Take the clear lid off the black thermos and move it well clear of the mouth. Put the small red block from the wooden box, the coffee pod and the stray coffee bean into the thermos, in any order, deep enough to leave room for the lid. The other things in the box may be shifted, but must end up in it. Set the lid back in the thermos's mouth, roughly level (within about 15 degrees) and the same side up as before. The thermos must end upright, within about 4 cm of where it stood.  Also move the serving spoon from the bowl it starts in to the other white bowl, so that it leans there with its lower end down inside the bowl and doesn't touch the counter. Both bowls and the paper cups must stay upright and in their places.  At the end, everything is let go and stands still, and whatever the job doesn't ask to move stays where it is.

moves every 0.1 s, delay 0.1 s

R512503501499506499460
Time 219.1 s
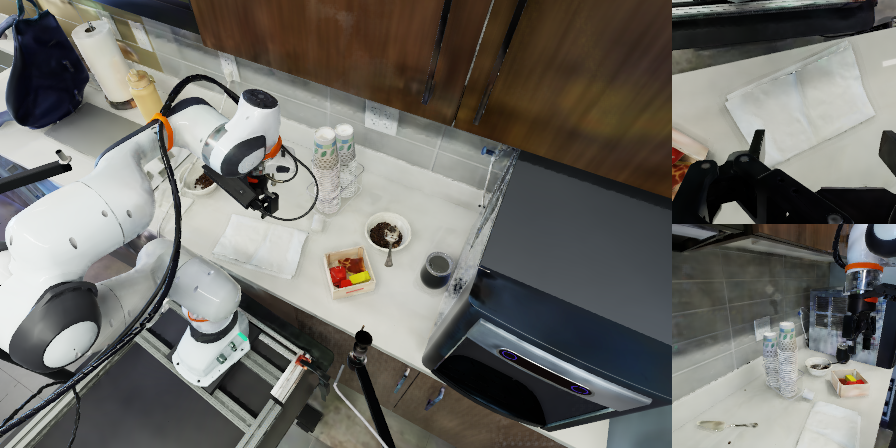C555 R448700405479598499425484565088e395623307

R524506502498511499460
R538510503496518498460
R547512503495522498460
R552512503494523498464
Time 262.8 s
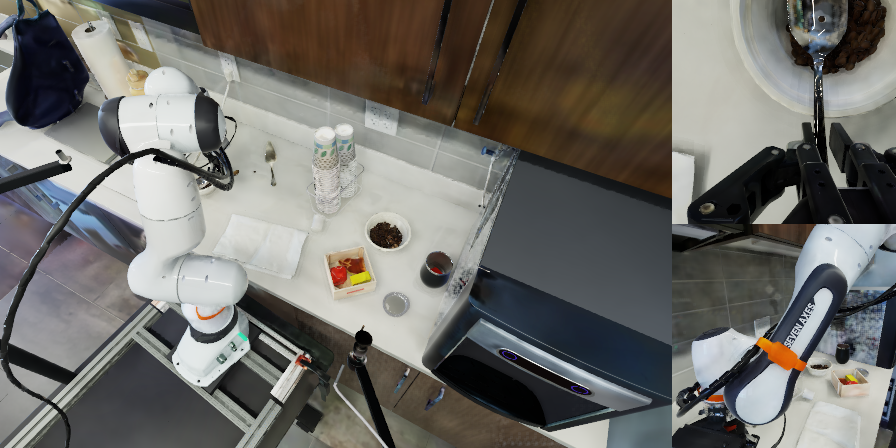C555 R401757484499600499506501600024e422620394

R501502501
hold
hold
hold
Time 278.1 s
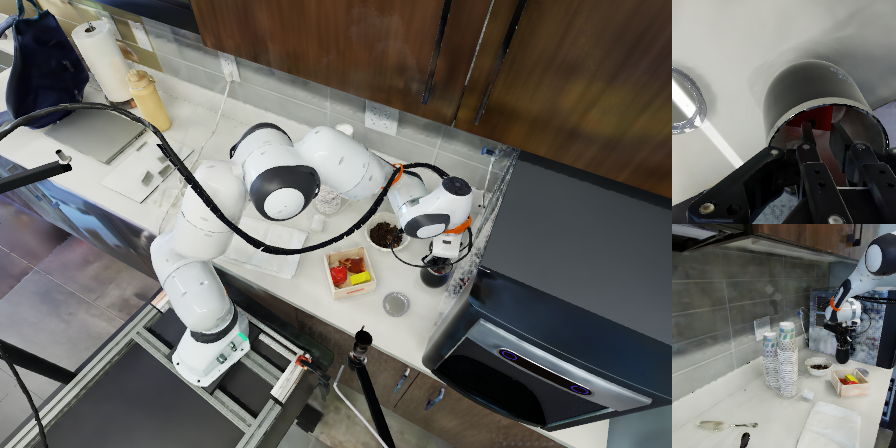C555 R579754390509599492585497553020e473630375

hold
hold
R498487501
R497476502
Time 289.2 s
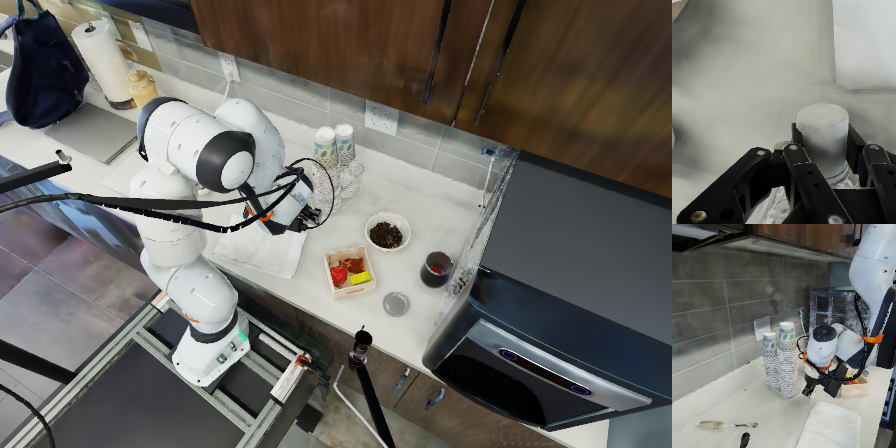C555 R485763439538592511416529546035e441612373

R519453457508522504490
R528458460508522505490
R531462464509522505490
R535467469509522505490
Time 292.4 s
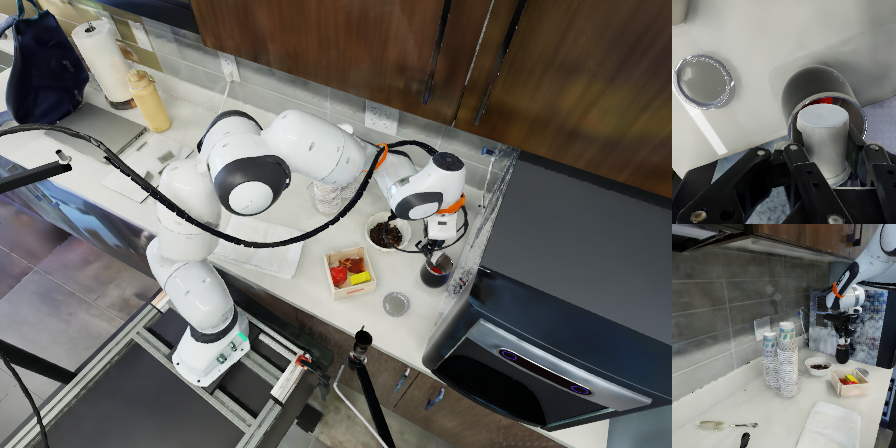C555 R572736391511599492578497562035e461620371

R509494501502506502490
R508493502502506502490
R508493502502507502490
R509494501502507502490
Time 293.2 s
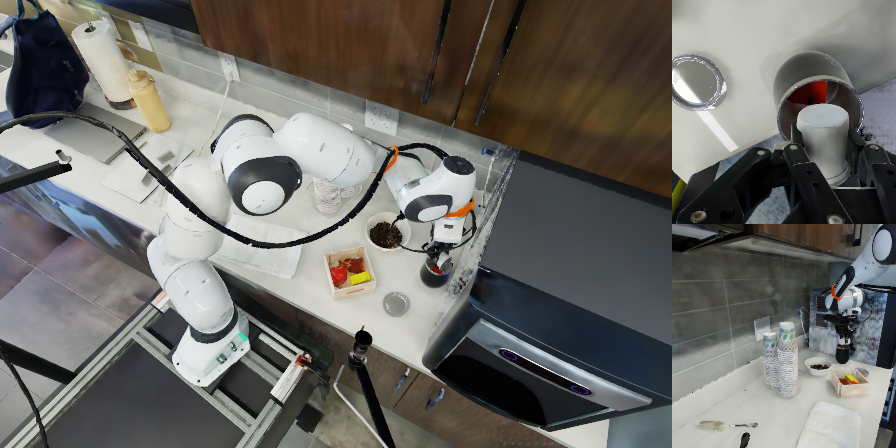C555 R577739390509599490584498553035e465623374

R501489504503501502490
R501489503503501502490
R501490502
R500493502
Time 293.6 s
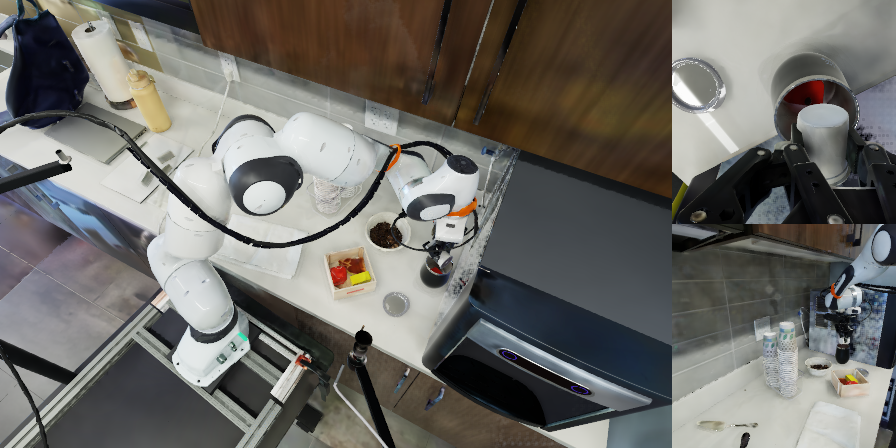C555 R578737390508599491586498552035e466624374

R499497501
R498499501
R498500500
hold
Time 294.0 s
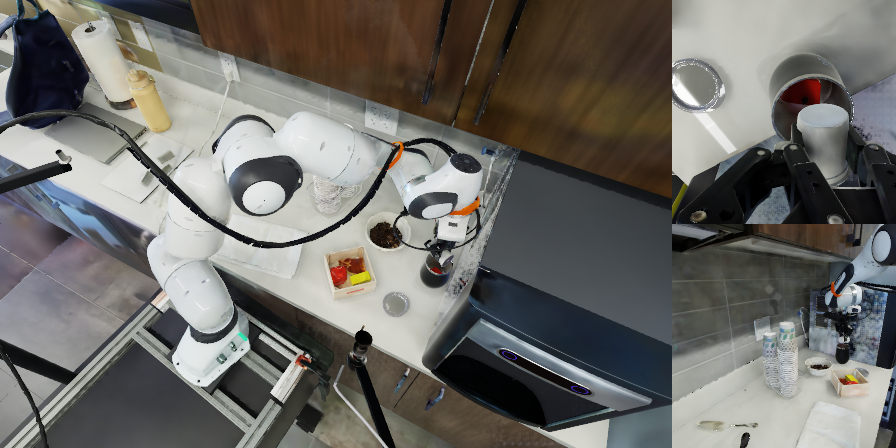C555 R578736391507599492585498552035e466624374

hold
hold
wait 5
R497510501
R497519503
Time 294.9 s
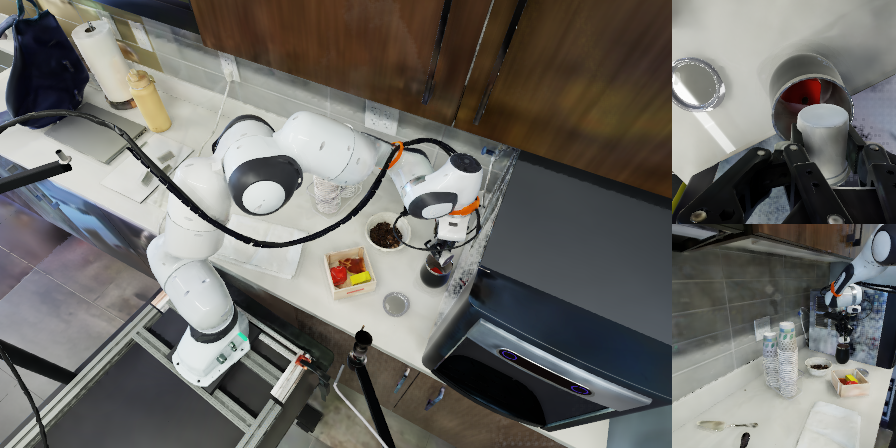C555 R578736391507599492585498553035e466624374

R499528502
R503532501
R507527501
R508525501
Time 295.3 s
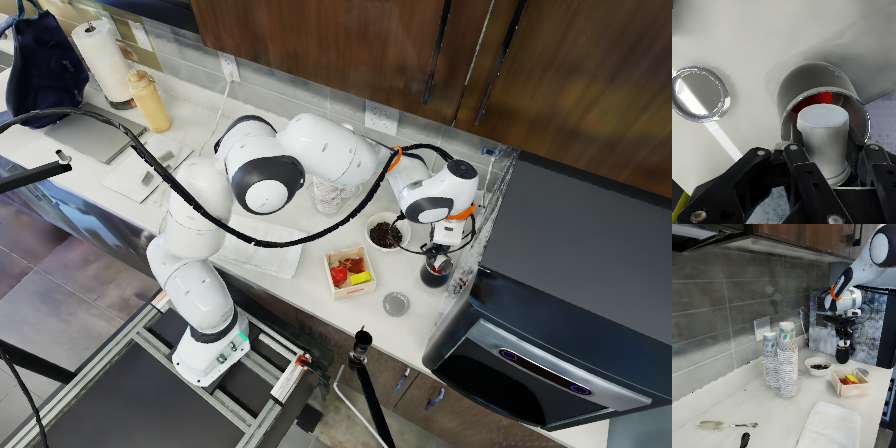C555 R576742391505600492585500552035e466625375

R509522501
R509520501
R508519501
R507515501
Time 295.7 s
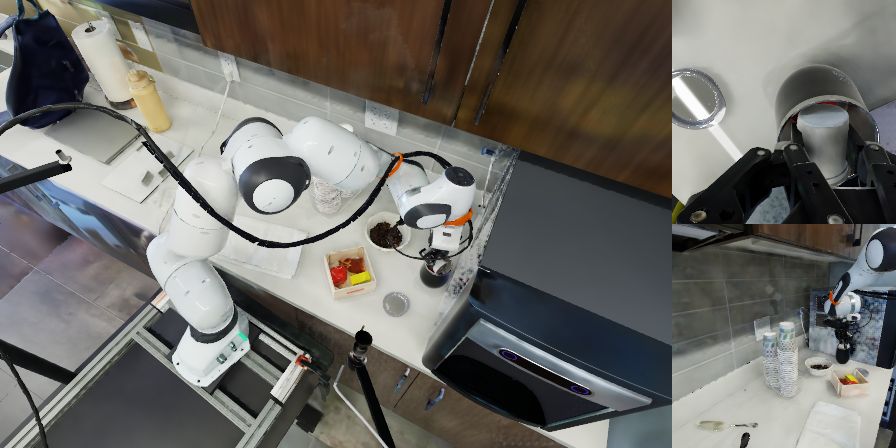C555 R576748390505600492585500552035e469627377

R507514501
R507513501
R507514501
R507515501
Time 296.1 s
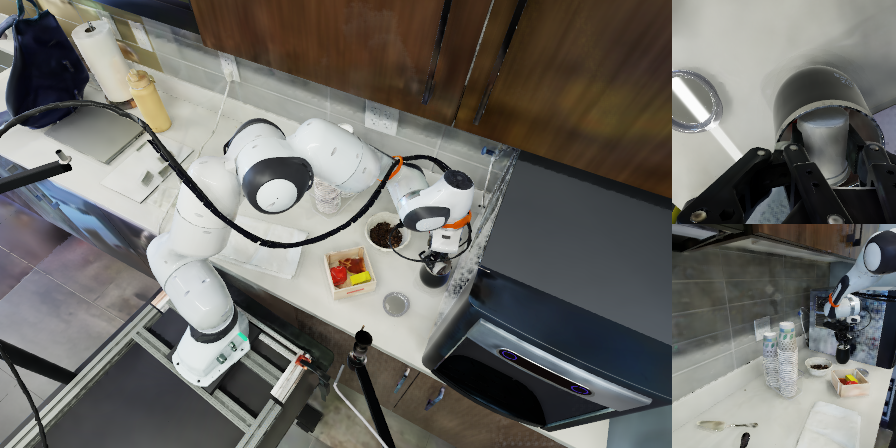C555 R576750390505599491585500552035e470628377

R507514501
R507511501
R507508501
R507506501
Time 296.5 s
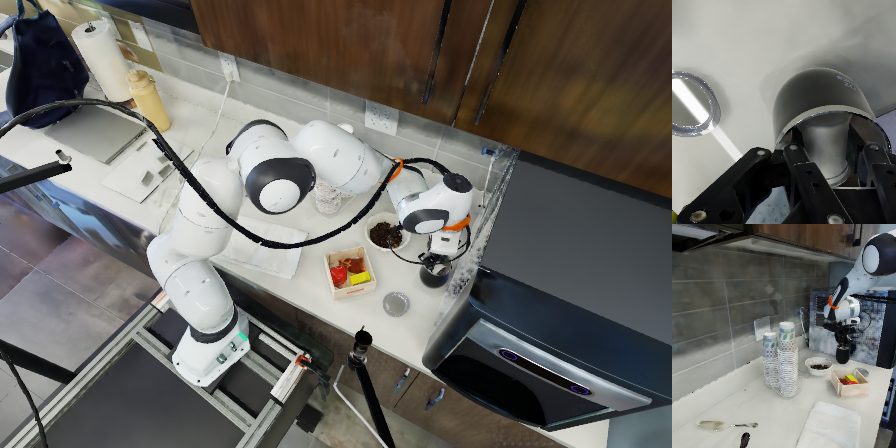C555 R576752390505599491585500552035e471629378

R507505502
R506505501501500498514
R504504500500500499507
R502502500500500499507
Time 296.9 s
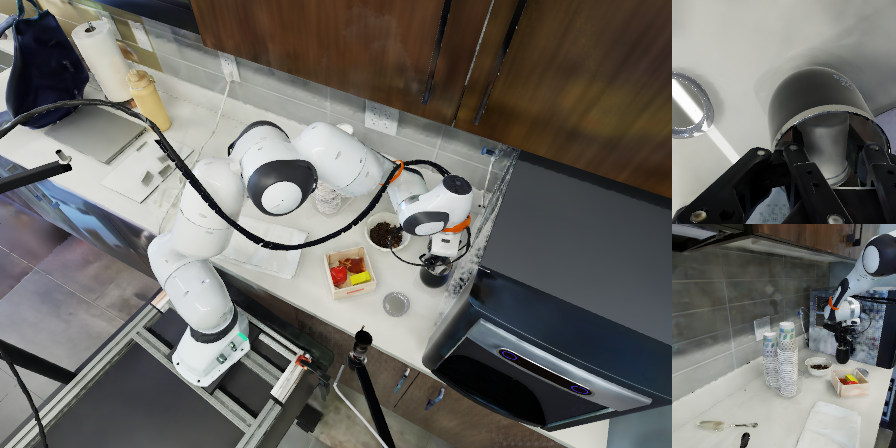C555 R578753390507599492585498552038e471630377

hold
hold
hold
hold
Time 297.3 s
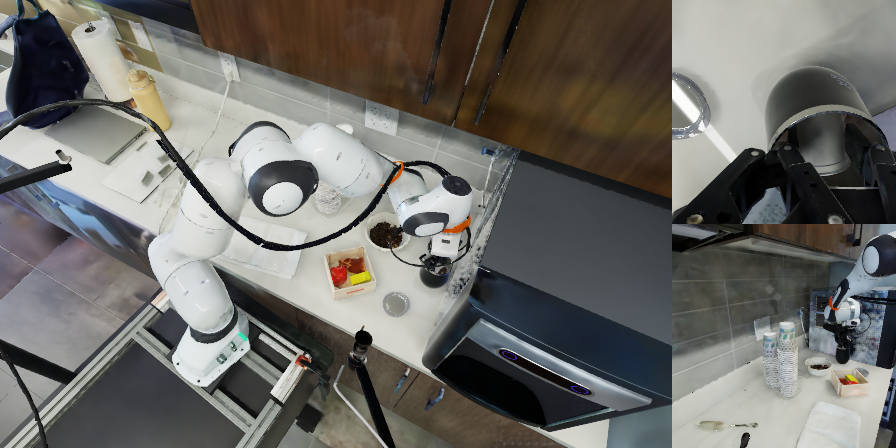C555 R578754390508599493585497552042e471630377

R499488501
R498476502
R497462503
R494451503
R484447497
R475449491499502503500
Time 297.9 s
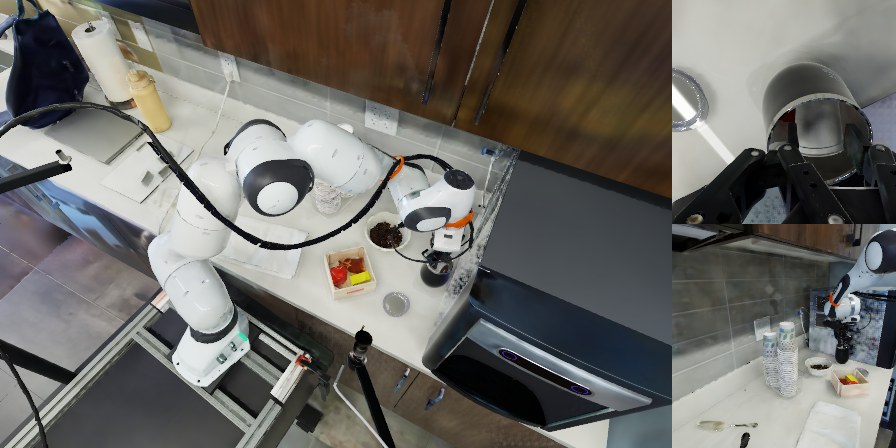C555 R579747392509599494585496553042e469627376

R464462482500503503500
R454475474500505504500
R447491470500505504488
R444502469500505504488
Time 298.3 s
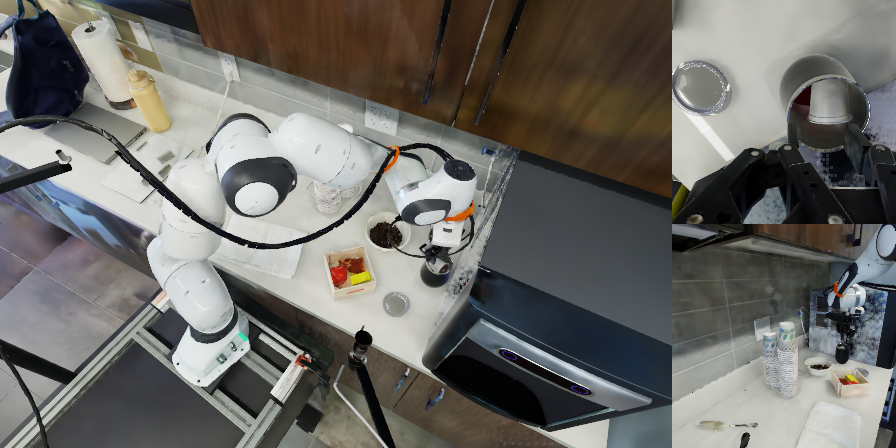C555 R573737388508600495585496552041e463621371

R447511472501505503490
R451516474501505502500
R455521476501505501500
R458523477501505501500
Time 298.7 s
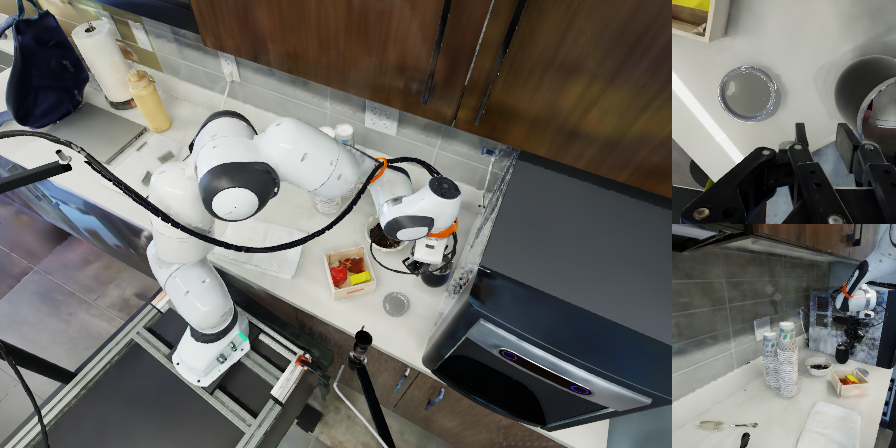C555 R559742379503600496587499549030e457616366

R461525478501505501500
R463526479502505501500
R473516485502504501500
R476515487503504501500
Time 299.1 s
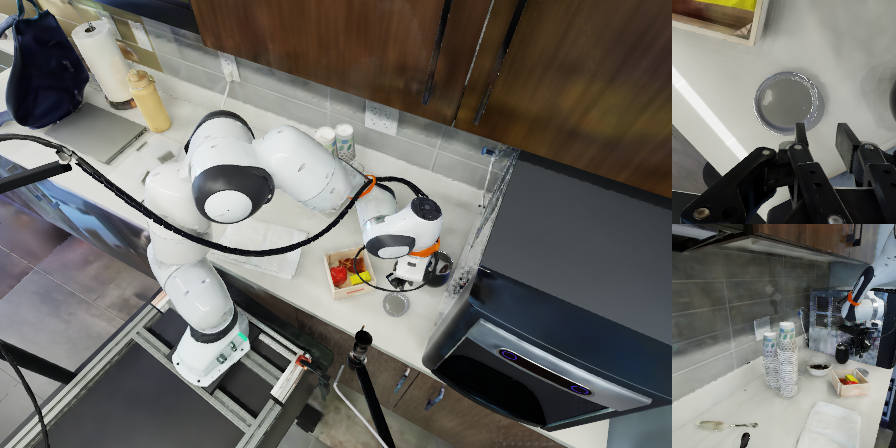C555 R551751373502600496589500546030e456615365

R480514489503503500500
R481514489503502500500
R485510492
R487509494502501501500
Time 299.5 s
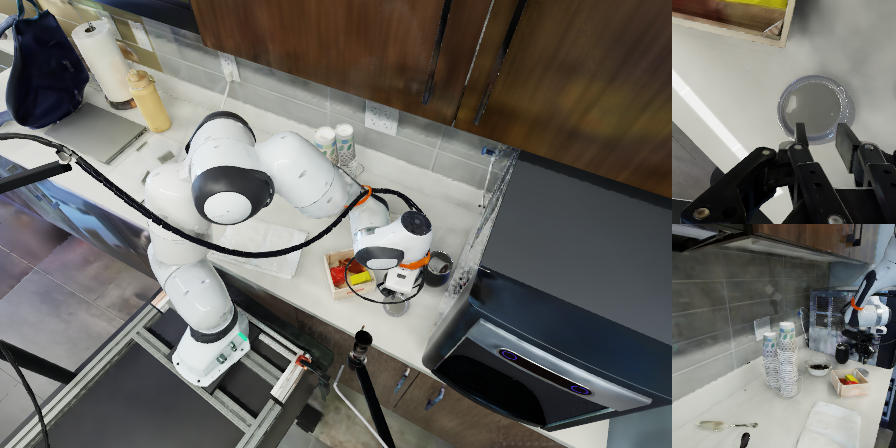C555 R545757369501600498590500544030e456615364

R490508495
R491509496
R492509496501501500500
R493509496
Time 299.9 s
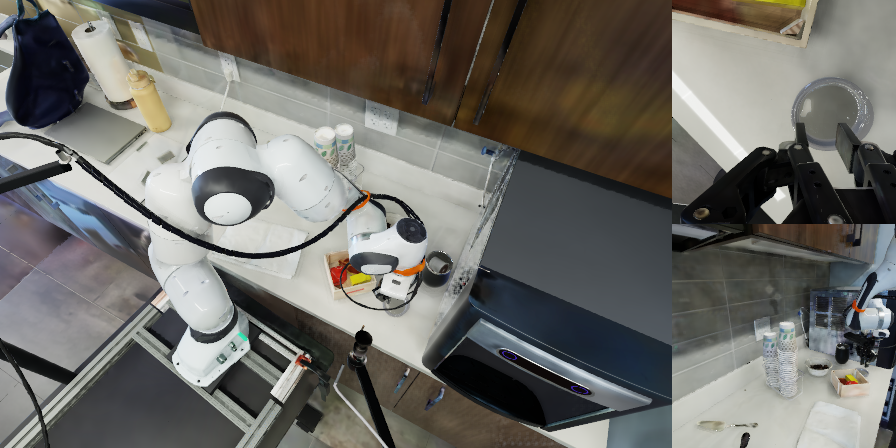C555 R543759368500600499590500543030e456615364

R494509496
R494508496501501500500
R494508496
R496505497
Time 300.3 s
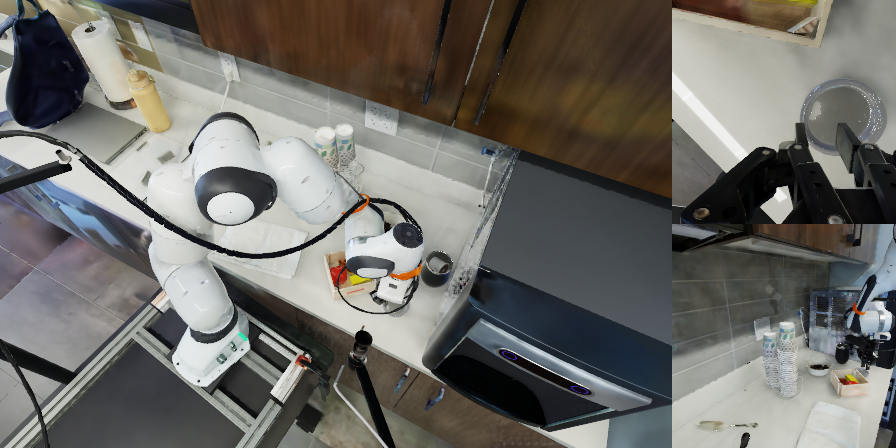C555 R541762367500600499591500542030e457616364

R497503498
R498501499
hold
hold
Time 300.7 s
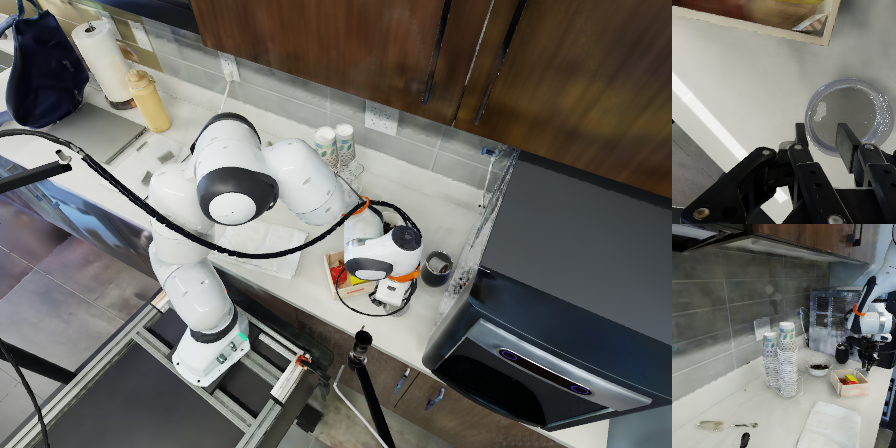C555 R541763366500600499591500542030e458616364

hold
hold
hold
hold
hold
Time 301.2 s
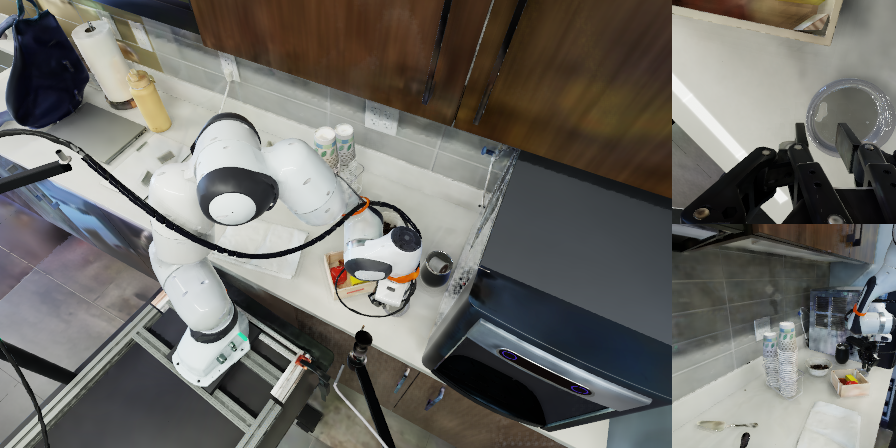C555 R540763366500600499591500542030e458616364

hold
R498505500
R496511500
R495515499
R496515498
R499514498
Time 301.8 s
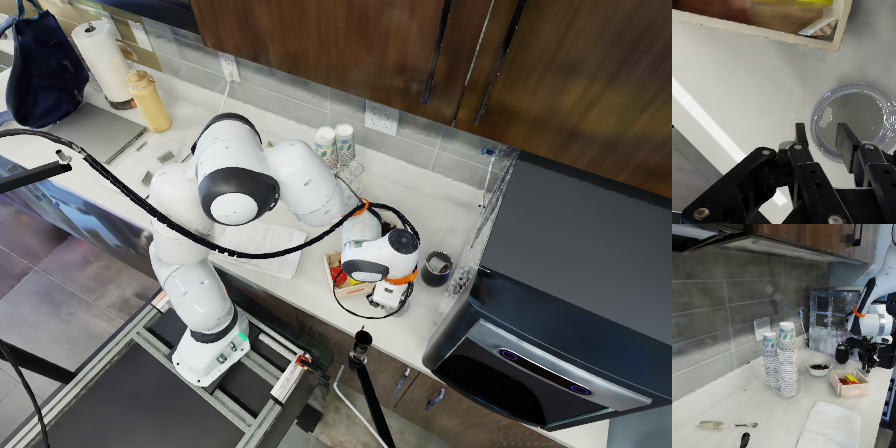C555 R539766366500600500591500542030e459617365

R501513498
R502513499
R502513499
R502513499
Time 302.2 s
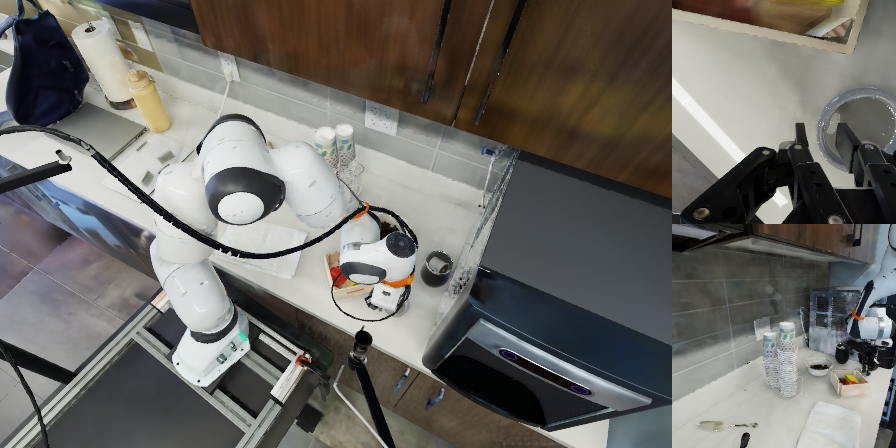C555 R538769366500600500591500542030e461618366

R503511499
R503508499
R504505499
R504503500
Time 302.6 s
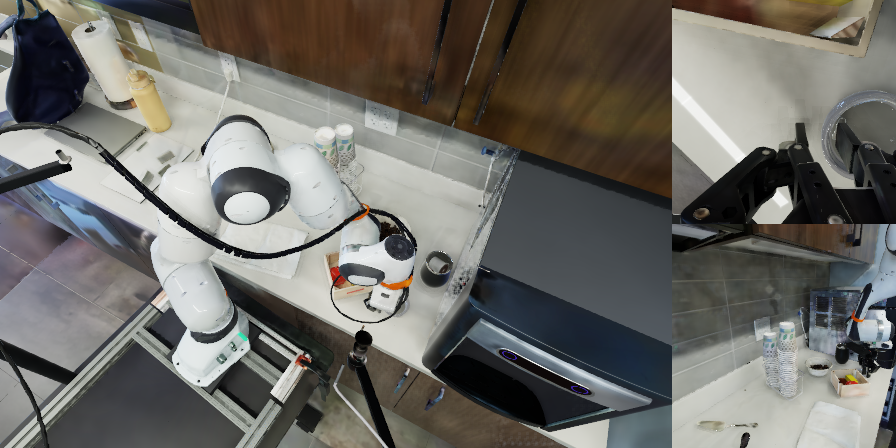C555 R538771366500600500591500542030e462619367

R505502500
R504502500
R504502500
R504502500
R503502500
R502501500500501501470
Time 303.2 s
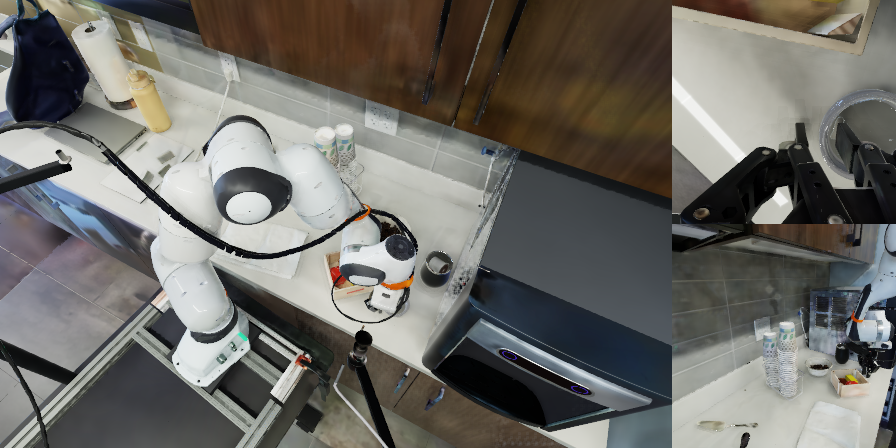C555 R539772366500600500591500542030e463620367

R500501500500501501470
R499500500500500501473
R498499501500500501483
R498499501501500501491
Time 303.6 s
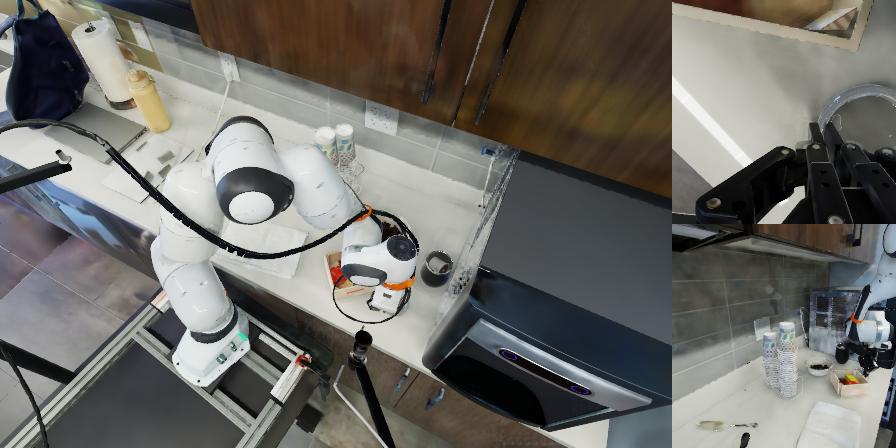C555 R539772365500600499591500542008e463620367

R498499501501500501492
R498499501500500501493
R498499500
hold
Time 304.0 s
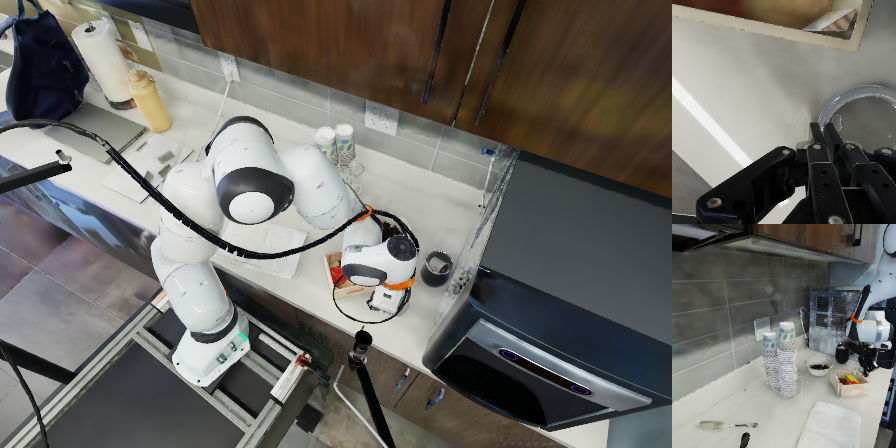C555 R539772366500600500591500542007e463620367

hold
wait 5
R500486500
R500473500
R506454503
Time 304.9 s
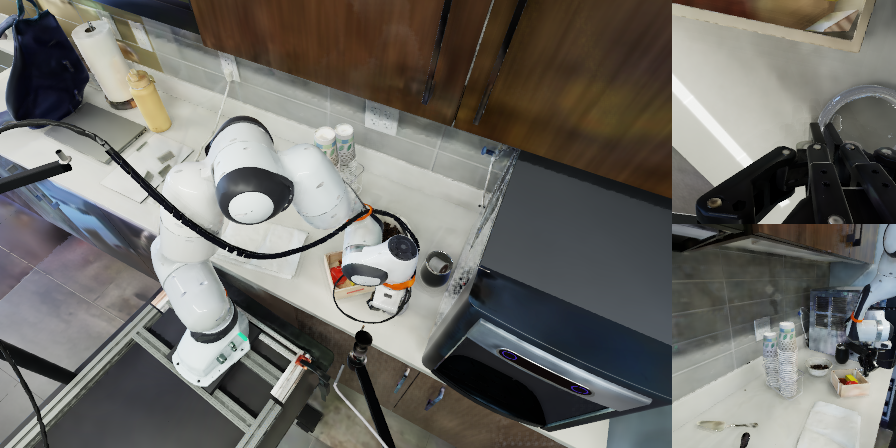C555 R539771365499600499590501543007e462619367

R510438507
R516430511502503498493
R520427513502503498493
R526432517501503498493
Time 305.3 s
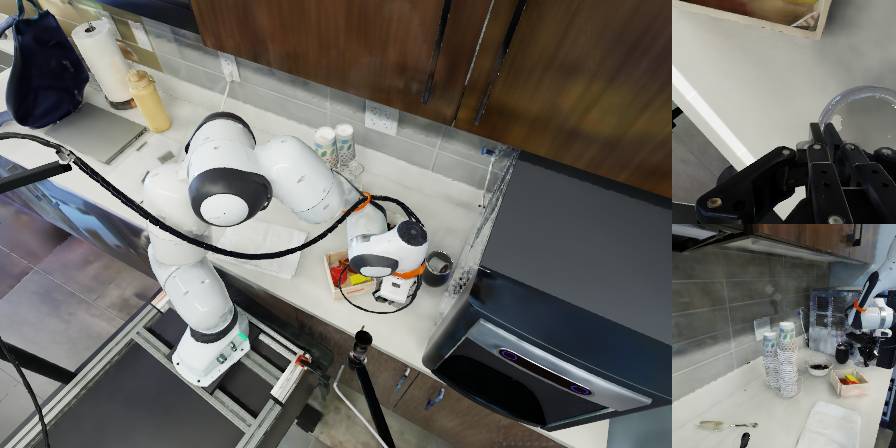C555 R543753367498600499590502543007e454614362

R532439520
R536454524
R539467526
R541484528
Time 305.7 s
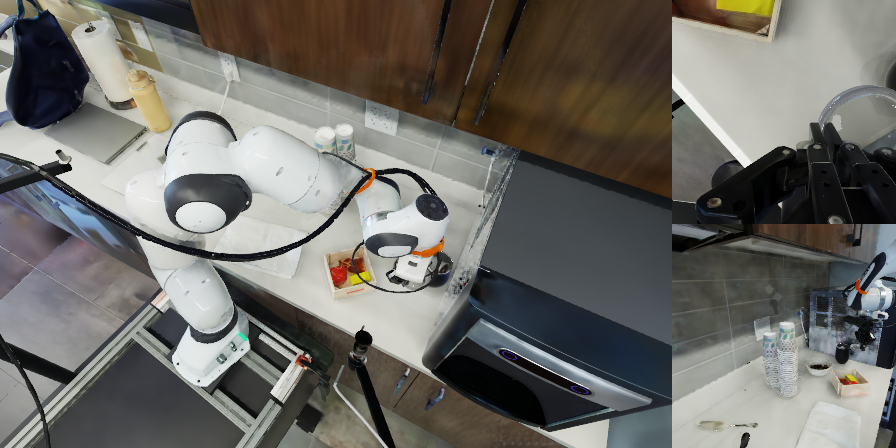C555 R550737372499600501590500543007e449612359

R541496528
R535505524
R532511523
R528513521
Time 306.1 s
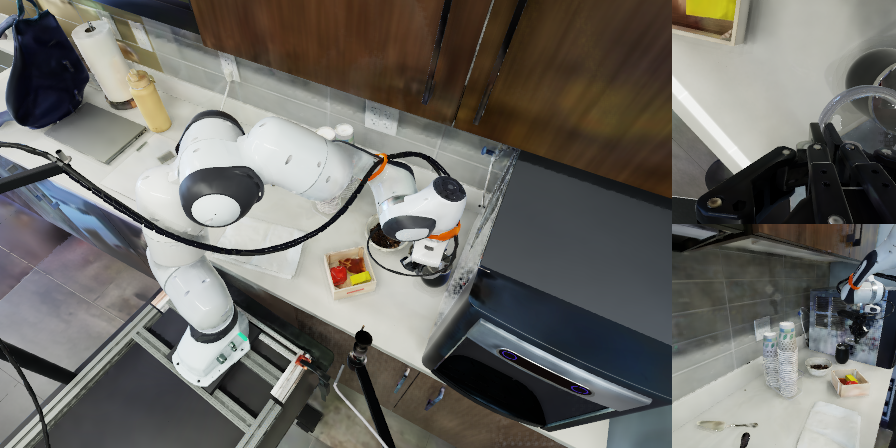C555 R560733378500600500590500544007e454614363

R526512520
R523511519
R521509517
R517508514
